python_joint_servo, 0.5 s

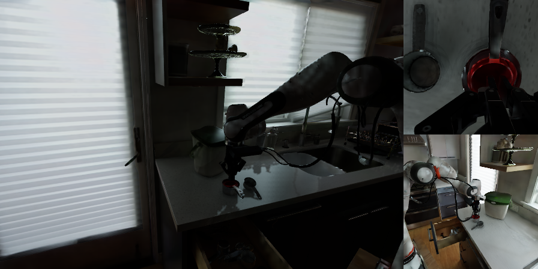R joints -3 20 2 -110 0 130 16, 616 -10 80, -2 1 -100, 29 96 0, 12. Camera 52 613 543, 76 -59 -29, -61 -80 3
arm.servo_j([-0.055, 0.342, 0.037, -1.924, -0.007, 2.265, 0.276])
arm.gripper.move(0.012)

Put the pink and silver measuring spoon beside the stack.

arm.servo_j([-0.052, 0.414, 0.033, -1.951, -0.018, 2.381, 0.284])
arm.gripper.move(0.006)
